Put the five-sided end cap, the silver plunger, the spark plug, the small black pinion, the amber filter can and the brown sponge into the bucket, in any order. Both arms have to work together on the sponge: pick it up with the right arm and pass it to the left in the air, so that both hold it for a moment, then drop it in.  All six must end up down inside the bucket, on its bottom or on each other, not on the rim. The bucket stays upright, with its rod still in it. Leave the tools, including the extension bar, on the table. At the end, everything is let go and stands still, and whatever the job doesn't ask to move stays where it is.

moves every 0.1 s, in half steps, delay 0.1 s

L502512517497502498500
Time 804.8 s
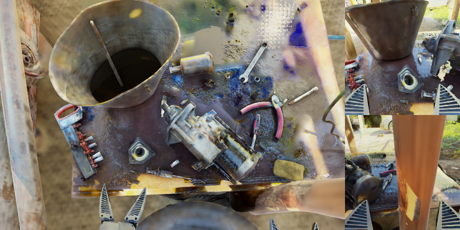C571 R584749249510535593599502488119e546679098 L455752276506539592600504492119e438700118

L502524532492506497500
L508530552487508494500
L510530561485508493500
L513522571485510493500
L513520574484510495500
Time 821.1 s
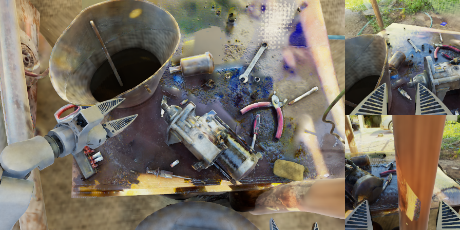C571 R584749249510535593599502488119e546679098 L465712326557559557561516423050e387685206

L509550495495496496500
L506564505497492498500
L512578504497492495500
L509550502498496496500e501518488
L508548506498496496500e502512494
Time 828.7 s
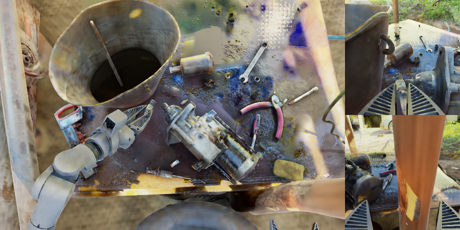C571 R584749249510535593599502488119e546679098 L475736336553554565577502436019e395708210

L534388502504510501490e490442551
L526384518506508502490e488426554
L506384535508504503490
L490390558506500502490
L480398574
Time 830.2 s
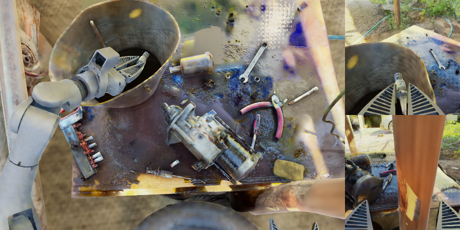C571 R584749249510535593599502488119e546679098 L471710366550561562576505435018e399675240

L480514535499496504490
L488518531499496504490
L487546533495496506490
L486560537491496508490
L492530527496496505490
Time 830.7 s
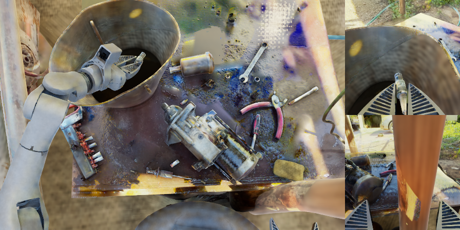C571 R584749249510535593599502488119e546679098 L467723374544567560578505437018e404672246

L493528525496496505490
L488552529494496508490
L488562531494496508490
L495532522
L496538518498498506490
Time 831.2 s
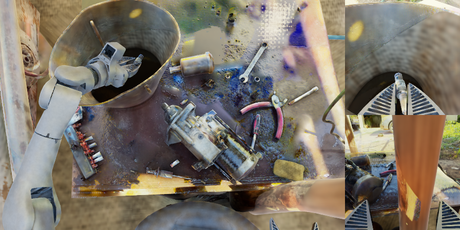C571 R584749249510535593599502488119e546679098 L464735380538573557579506439018e410672253

L493556522495496509490
L493568525493496509490
L498538519495498506490
L498536516497496508490
L492552519495496509490
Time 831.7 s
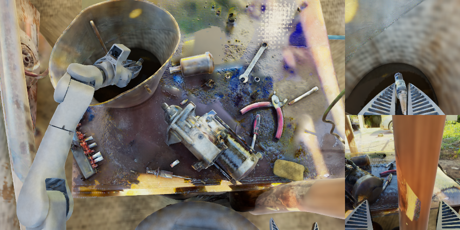C571 R584749249510535593599502488119e546679098 L463747384532578554580508441018e417673258

L492566519495496509490
L498538516498498506490
L499532512498498506490
L497532510498498506490
L497532508498498506490
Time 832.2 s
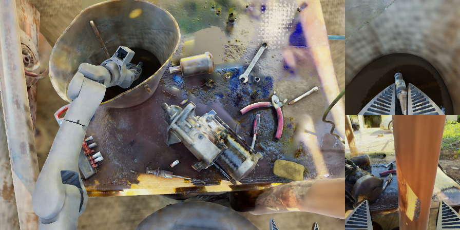C571 R584749249510535593599502488119e546679098 L462759386526581552581511443018e425674263

L495526509499498504490
L495520509499498504490
L495516506
L498510506499498504490
L495510506
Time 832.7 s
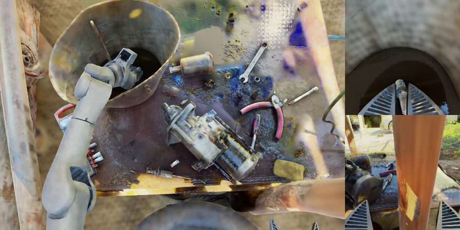C571 R584749249510535593599502488119e546679098 L461766387523583551582512444018e430675265

L496510505
L495510506
L493512505502500504490
L496508502
L496504502500500503523
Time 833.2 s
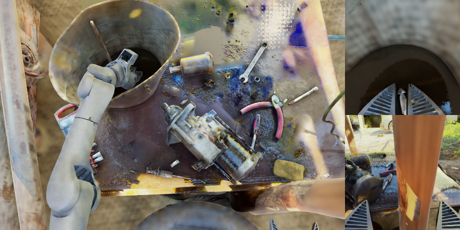C571 R584749249510535593599502488119e546679098 L461768388522583551582513444018e432675266

L493502502499498502523
L496500502500498503520
hold
L497502500
L494502501
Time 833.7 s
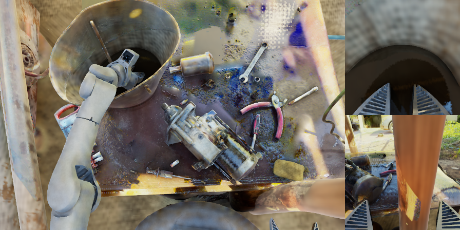C571 R584749249510535593599502488119e546679098 L461768388520583551582514444038e432675266

hold
hold
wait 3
L504474498498502499500
L508446496
L517414501501506496500
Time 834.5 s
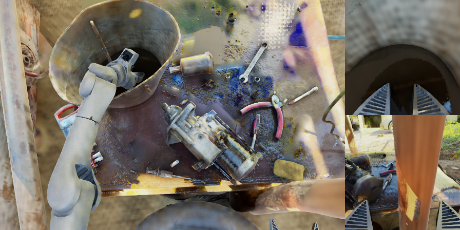C571 R584749249510535593599502488119e546679098 L461766388521584551582514444038e433673266

L523402503501508496500
L528392507502506494500
L537384508502506494500
L542384508504508495508
L544384509505506494508e512454501
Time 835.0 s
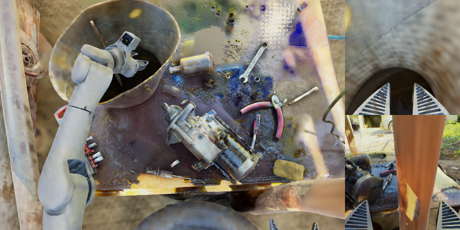C571 R584749249510535593599502488119e546679098 L468742388527583550579511439040e432662266

L545388505505506494516
L553392501505508494513
L556394501505508494515
L558396500505508494509
L572408496505508494505
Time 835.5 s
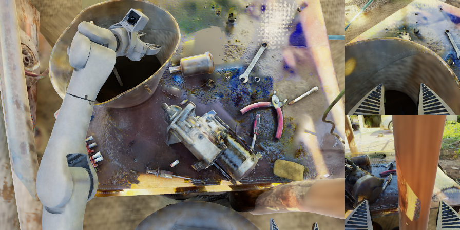C571 R584749249510535593599502488119e546679098 L480716389534579551575509435061e437651266

L586420491504508495500
L588454485501508496500
L584480484500508497500
L579496483500508497500
L551496490
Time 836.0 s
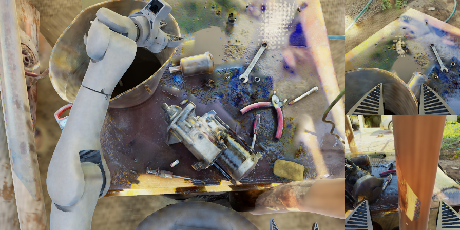C571 R584749249510535593599502488119e546679098 L499703387539577550571509430063e445645267

L548512487498504499500
L561524484496504499500
L576532478494506498500
L548520487
L538534487496502499500
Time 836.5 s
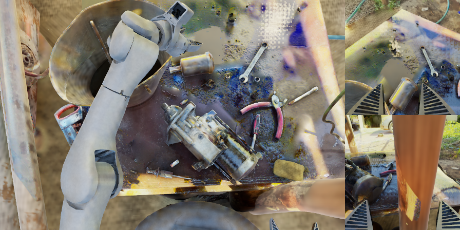C571 R584749249510535593599502488119e546679098 L512706384541578547569508428063e450646268

L540550485496502499500
L550562478494504498500
L534542483
L528546484496502499500
L528558484493500499500
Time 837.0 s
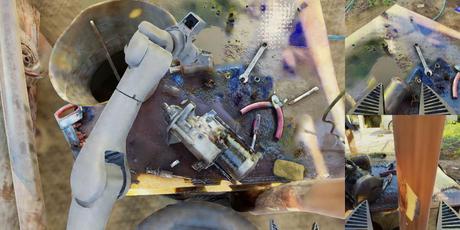C571 R584749249510535593599502488119e546679098 L520716381542579545568506427063e453651269

L535572479493502499500e519528505
L524546486
L516546490496500499500
L517558488
L525572484494500498500
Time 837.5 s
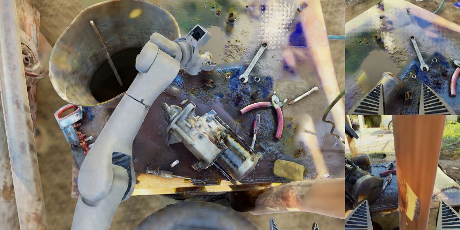C571 R584749249510535593599502488119e546679098 L525729378541581542568503427063e455657270

L517552485494500498500e512524501
L510550490494500498500
L510562490495498496500
L511570489
L510552487497500498500
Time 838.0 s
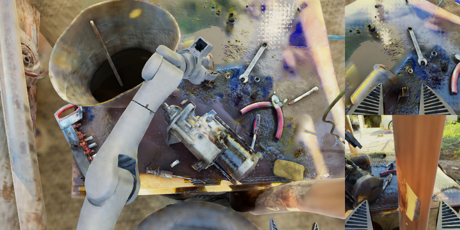C571 R584749249510535593599502488119e546679098 L527744375541582539569500428063e456664271

L506542492
L506536499498498496500
L506536499
L507530498
L507524498
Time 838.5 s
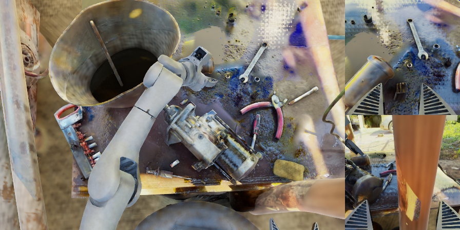C571 R584749249510535593599502488119e546679098 L528754374542583538570498428063e456669271

L505518497
L504514498
L506512499498500496500
L504510501
L506510499
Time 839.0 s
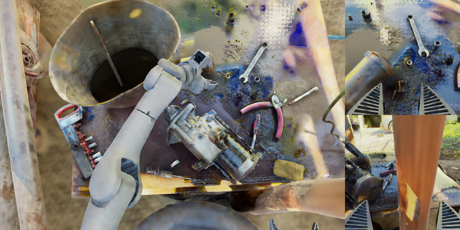C571 R584749249510535593599502488119e546679098 L528758374542583538570497429063e456672271

L506510499
L504510498
L504506498
L503502500
hold
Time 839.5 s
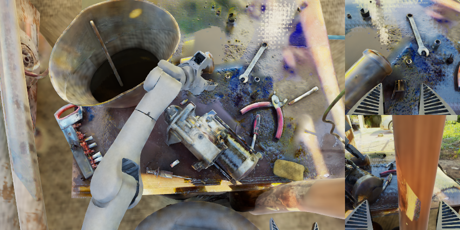C571 R584749249510535593599502488119e546679098 L528760374543582537570496429063e457672271

hold
hold
hold
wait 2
L503518500
L504538501503504500500
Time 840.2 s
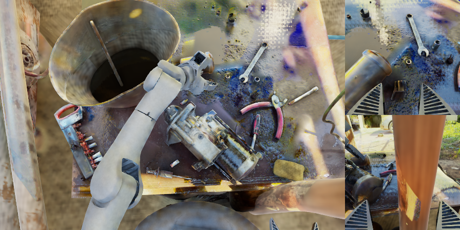C571 R584749249510535593599502488119e546679098 L528760374543582537570496428063e457673271

L508556503504502501500
L509562507506500499500
L511556509507500498500
L510550510505500497500
L508538509505498497500
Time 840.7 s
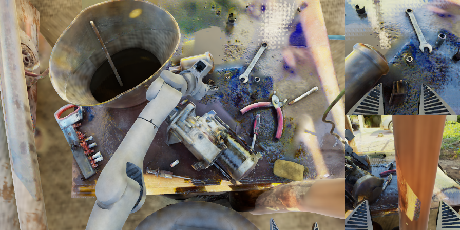C571 R584749249510535593599502488119e546679098 L531772376545580541569498428063e458679270

L509528505e510518497
L508520503502500497500
L507518501
L502510501500500500460
L502504501500500500460
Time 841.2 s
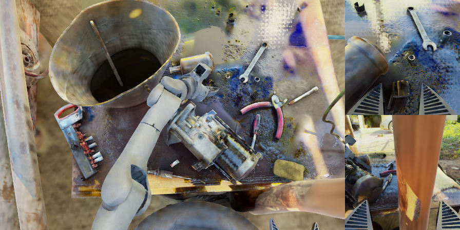C571 R584749249510535593599502488119e546679098 L532778377546577543569498428055e461682269

L502498501502500501460
L500500500500500500468
L498502499500500500468
L498500499500500500468
L498478496498502503490
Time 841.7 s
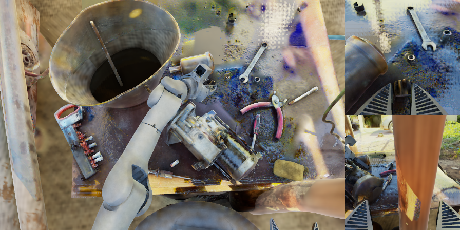C571 R584749249510535593599502488119e546679098 L533778377547577543569499428032e461682269

L496460489495504503490
L495420493496506505490
L491398495498506506490
L493428502501504506490
L495472503
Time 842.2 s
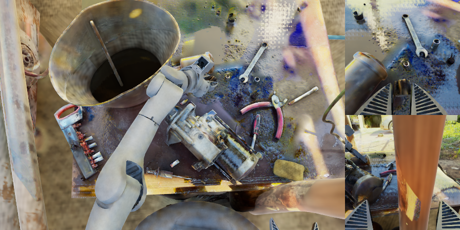C571 R584749249510535593599502488119e546679098 L532764375546580539567499425032e458676270

hold
hold
hold
L499474504
L498448509503500502490
L495416516506500505490
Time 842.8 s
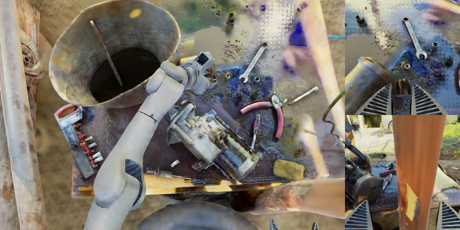C571 R584749249510535593599502488119e546679098 L532759376545580539566500425032e458672271

L491400518506500505490
L483386522508500503490
L479382524509500505490
L469384524509500505490
L466384524508500503490
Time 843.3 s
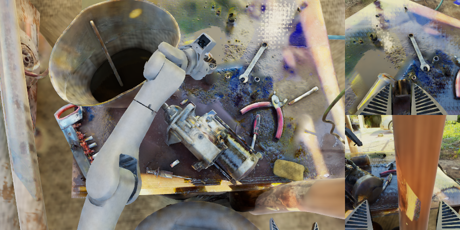C571 R584749249510535593599502488119e546679098 L528735380542580543566506425032e457661271

L455386525509498502490
L450386524510496503490e482450491
L434402522509494505490
L427410521508494503490
L420440521505494504490
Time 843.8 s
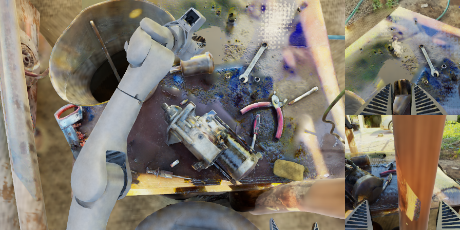C571 R584749249510535593599502488119e546679098 L516710385538578549567513427032e453649269

L423464521503492502490
L424478519503492502490
L453486511
L456506511503498502490
L447522512502496504490
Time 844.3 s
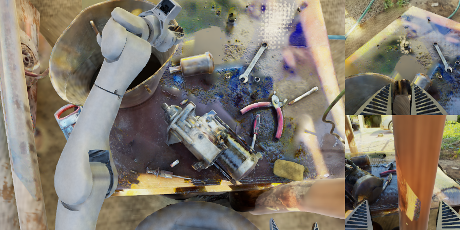C571 R584749249510535593599502488119e546679098 L500703388534578553571516431032e447645267

L430534514499494504490
L441546510498494506490
L450558509498494506490
L455564508498494506490
L473542505
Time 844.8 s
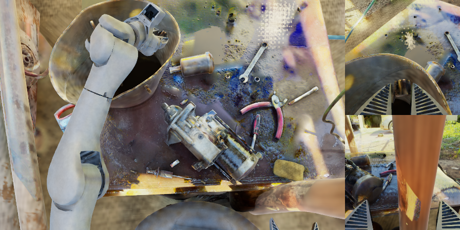C571 R584749249510535593599502488119e546679098 L486714391528580553573518435032e443649268

L478542503499498502490
L472554503499496502490
L465568506498496503490
L482544501
L479546501498498503490
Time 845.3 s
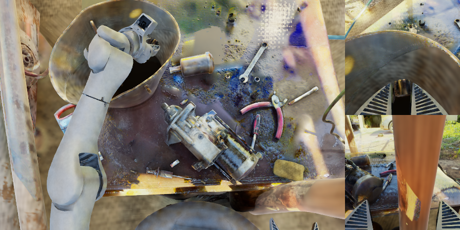C571 R584749249510535593599502488119e546679098 L479726391524582553575519437032e440655268

L473556502499496504490
L468570502498494506490
L482546501
L483546499
L474558500500498503490
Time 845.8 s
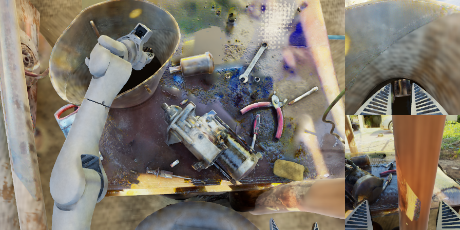C571 R584749249510535593599502488119e546679098 L473738392519583552577520439032e439660268

L468572498499496504490
L484546498
L484546498499498502490
L477556500499496502490
L474566497498494503490
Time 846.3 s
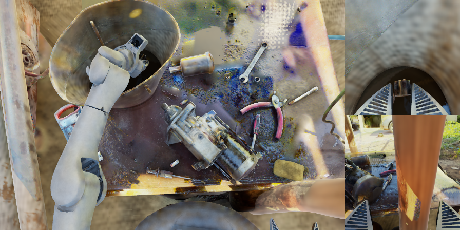C571 R584749249510535593599502488119e546679098 L466751391515584552578523441032e438666268

L487544497
L491536495e492526497
L488534499502498501490e491526495
L488538496
L492528497
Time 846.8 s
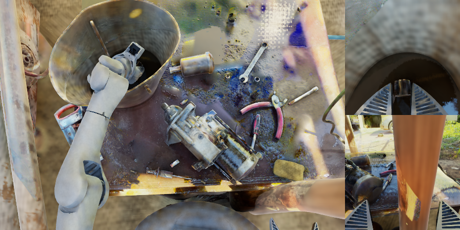C571 R584749249510535593599502488119e546679098 L461762391511585552579524444032e437672268

L493522499500500500490
L494518501
L497514500502498501490
L500512500
L500512497
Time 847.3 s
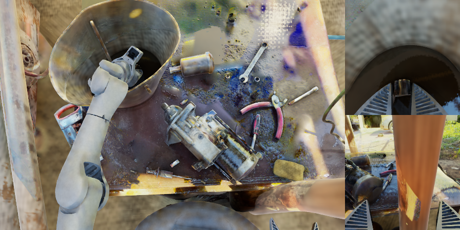C571 R584749249510535593599502488119e546679098 L459766390510585552579525444032e437674267

L497512498
L496512499
L499508502
L500504503500500500523
L502500501500500500523
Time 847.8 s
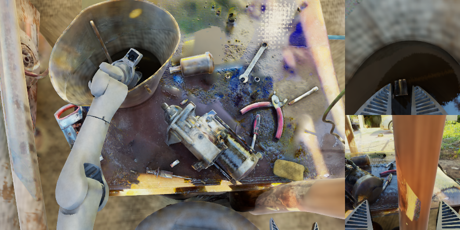C571 R584749249510535593599502488119e546679098 L458769390509585552579525445032e437675267

L506498502500500500521
L503498502
hold
hold
hold
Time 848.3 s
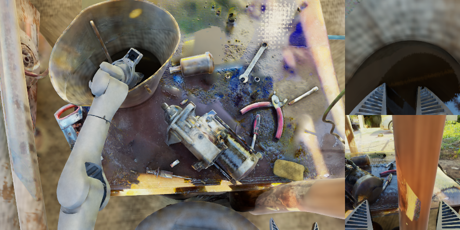C571 R584749249510535593599502488119e546679098 L458769390509585552580525445052e437675267

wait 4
L505474494498504499500
L510446487497508500500
L505414481497512500500
L503398477497514500500
L495386473499514502500
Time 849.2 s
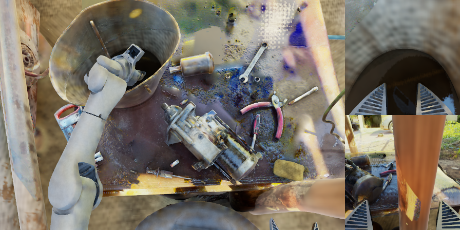C571 R584749249510535593599502488119e546679098 L462758387514586549575523438052e433670266

L496380469499516502500
L494380465500516500500
L494378465502514501500
L495382458502514501506
L497382455503514500506
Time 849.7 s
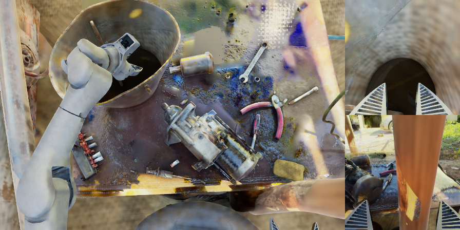C571 R584749249510535593599502488119e546679098 L463730377520587545564523427053e423657262

L497386449503514500506
L499390446502516501500
L508400435502516501500
L514404427502518501500
L517442424500516503500e465456454
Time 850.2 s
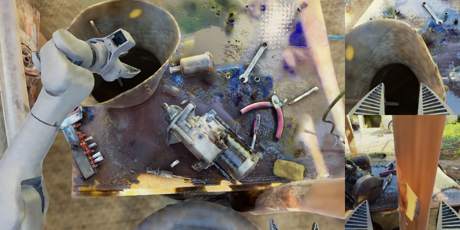C571 R584749249510535593599502488119e546679098 L465705362527587541552523418059e415645254

L519468431500514503500e468466460
L521474435500514500500
L512484459500508500500
L513506454496508502500
L521518440495512503500e483486476
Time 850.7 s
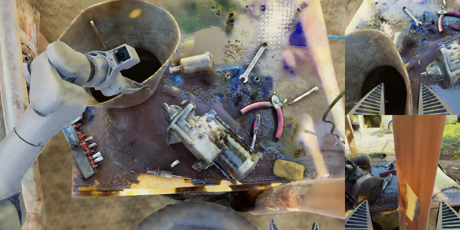C571 R584749249510535593599502488119e546679098 L470699346530588537541523412059e408639245

L527524430495514503500e481484472
L514502460500508500500
L513514461499508502500
L517534450495510503500
L523546439492514504500e490496484
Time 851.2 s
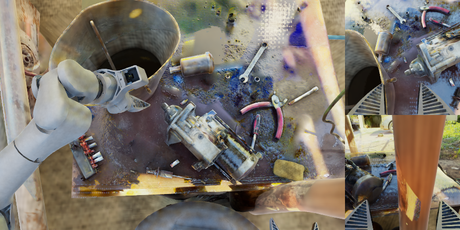C571 R584749249510535593599502488119e546679098 L475705333531590531531521407059e405638241

L512534459496508502500e494488485
L512520469499508502500
L514532460498510503500
L518550448492514504500
L513538461493510502500
